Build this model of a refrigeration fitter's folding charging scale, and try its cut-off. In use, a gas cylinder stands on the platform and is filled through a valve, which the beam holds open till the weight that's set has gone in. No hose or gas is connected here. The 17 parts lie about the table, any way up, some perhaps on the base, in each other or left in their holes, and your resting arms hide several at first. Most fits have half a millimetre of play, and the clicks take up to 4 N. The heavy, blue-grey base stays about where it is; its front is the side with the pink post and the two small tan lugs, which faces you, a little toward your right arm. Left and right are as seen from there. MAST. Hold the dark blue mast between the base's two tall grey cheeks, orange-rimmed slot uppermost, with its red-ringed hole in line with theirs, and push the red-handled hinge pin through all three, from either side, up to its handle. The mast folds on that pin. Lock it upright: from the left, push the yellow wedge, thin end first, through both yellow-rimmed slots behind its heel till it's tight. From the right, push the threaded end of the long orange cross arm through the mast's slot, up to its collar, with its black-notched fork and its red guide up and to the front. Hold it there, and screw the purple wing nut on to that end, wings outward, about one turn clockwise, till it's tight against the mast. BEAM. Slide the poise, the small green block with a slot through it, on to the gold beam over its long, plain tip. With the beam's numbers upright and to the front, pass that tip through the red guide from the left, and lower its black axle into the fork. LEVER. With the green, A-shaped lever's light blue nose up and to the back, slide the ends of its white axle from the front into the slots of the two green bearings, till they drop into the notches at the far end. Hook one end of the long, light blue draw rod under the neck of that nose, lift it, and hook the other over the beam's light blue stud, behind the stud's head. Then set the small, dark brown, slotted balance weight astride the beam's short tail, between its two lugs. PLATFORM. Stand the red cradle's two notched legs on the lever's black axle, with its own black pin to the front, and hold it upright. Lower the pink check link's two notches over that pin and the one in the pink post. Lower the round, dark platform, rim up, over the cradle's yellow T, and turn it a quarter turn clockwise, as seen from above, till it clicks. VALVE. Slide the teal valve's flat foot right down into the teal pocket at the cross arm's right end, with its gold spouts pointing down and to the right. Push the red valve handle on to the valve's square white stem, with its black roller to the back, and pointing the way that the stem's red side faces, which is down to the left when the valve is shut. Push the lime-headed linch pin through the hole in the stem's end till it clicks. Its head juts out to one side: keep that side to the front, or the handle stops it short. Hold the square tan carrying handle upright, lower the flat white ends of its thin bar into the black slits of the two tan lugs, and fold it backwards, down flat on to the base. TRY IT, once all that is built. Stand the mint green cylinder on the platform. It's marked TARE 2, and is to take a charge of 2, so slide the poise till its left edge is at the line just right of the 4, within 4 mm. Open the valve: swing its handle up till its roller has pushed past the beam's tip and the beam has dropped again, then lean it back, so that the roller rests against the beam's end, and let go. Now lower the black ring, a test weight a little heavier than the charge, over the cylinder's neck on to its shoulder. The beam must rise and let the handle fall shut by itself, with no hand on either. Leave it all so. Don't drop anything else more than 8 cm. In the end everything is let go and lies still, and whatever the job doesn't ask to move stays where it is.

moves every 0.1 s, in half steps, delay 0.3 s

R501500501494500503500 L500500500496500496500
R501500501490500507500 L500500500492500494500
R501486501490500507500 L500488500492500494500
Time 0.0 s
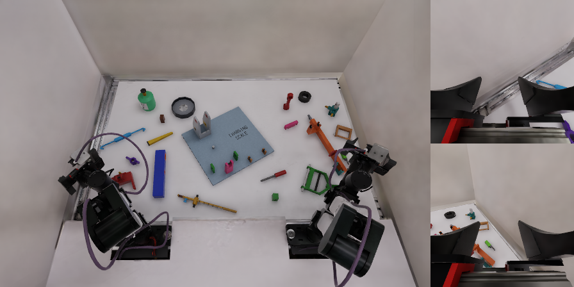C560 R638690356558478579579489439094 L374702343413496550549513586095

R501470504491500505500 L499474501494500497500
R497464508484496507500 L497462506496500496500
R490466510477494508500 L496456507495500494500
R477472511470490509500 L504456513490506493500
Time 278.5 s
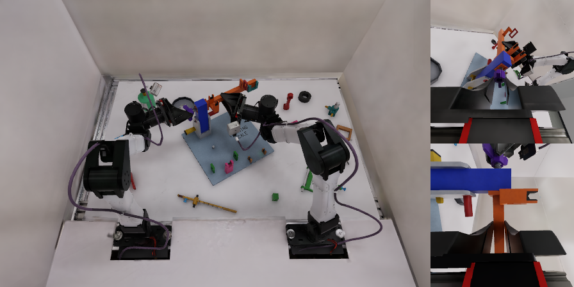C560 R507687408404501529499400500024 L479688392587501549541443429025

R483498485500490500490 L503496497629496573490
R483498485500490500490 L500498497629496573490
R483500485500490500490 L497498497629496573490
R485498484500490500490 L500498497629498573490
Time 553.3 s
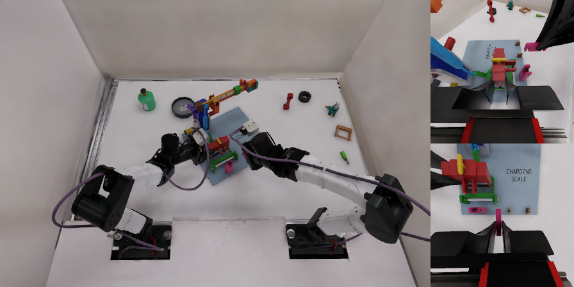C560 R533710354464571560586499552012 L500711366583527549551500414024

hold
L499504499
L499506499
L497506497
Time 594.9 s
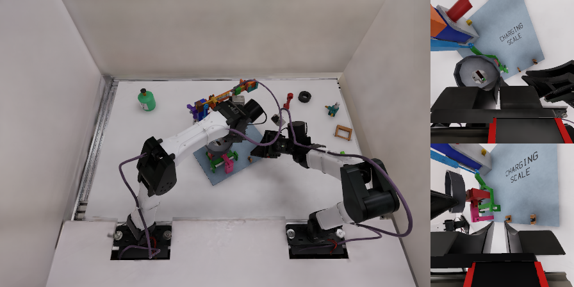C560 R539719365426552542566568532023 L518702371498587549600502501004

hold
hold
hold
L501500501
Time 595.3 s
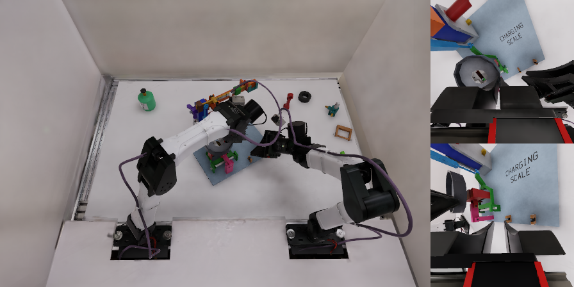C560 R539719365426552542566568532023 L518702371498587549600502501004

hold
hold
L500502500
hold
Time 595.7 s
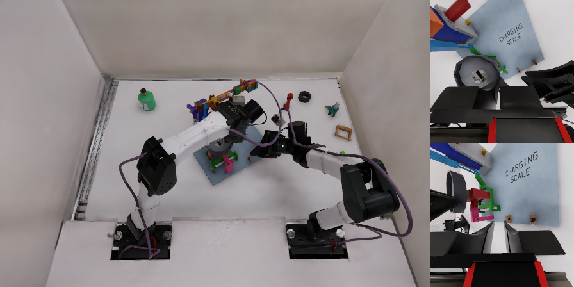C560 R539719365426552542566568532023 L519702371498587550600501501004

hold
hold
hold
hold
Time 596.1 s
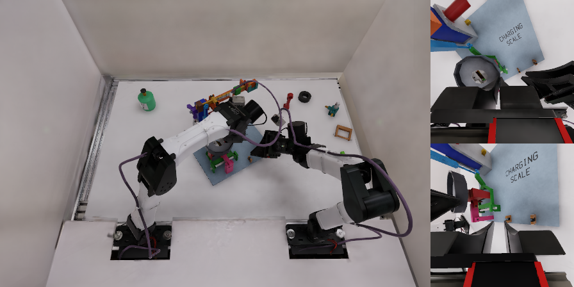C560 R539719365426552542566568532023 L519702371498587550600501501004

hold
L500500500
L500502500
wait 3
L500500500
hold
hold
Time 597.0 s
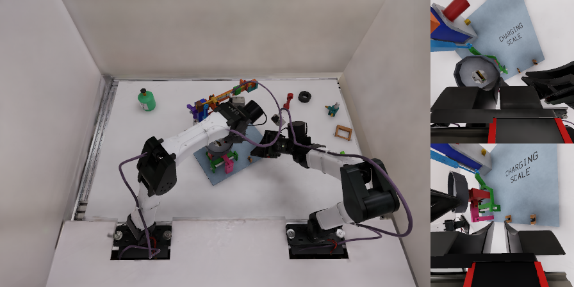C560 R539719365426552542566568532023 L519703371498587550600501501004

hold
hold
L499500501
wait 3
L500498500
hold
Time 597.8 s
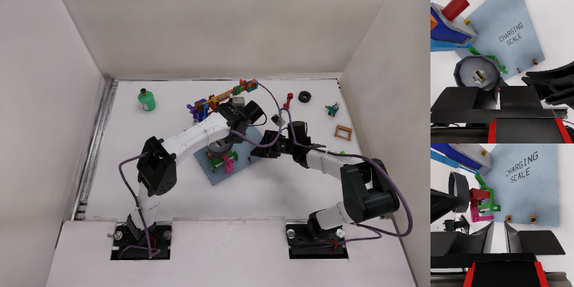C560 R539719365426552542566568532023 L519703371498587550600501501004

hold
L499500499
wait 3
L501496501
hold
hold
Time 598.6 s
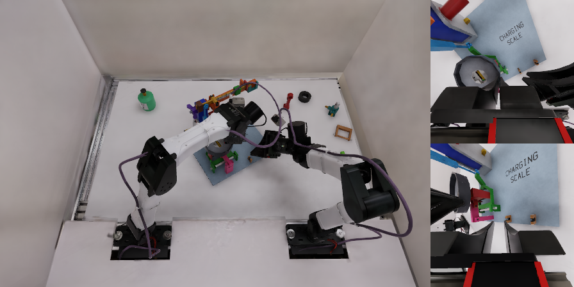C560 R539719365426552542566568532023 L519704371498587549600501501004

L501498499
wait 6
L500498500
L500500500
hold
hold
hold
L500502500
hold
hold
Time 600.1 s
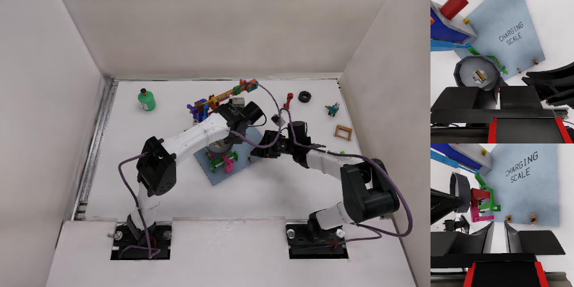C560 R539719365426552542566568532023 L519704371499587550600501501004

L500502500
hold
hold
hold
L500502500
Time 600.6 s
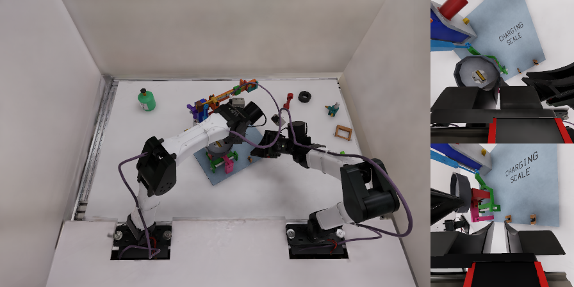C560 R539719365426552542566568532023 L519704371499587550600501501004

hold
hold
L500502500
hold
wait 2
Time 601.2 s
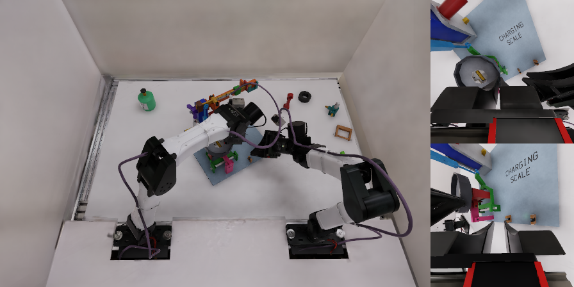C560 R539719365426552542566568532023 L519705371499587550600501501004

L500502500
hold
L500504500
hold
L501504501
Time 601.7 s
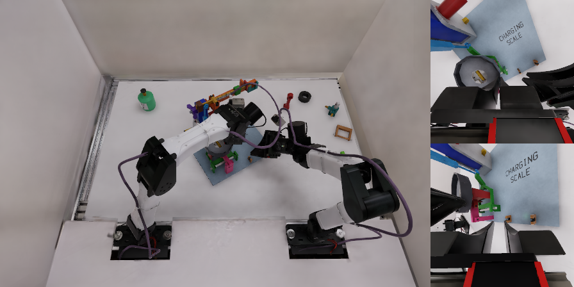C560 R539719365426552542566568532023 L519705371499587550600501501004

L500506500
L500508500
L500508500
hold
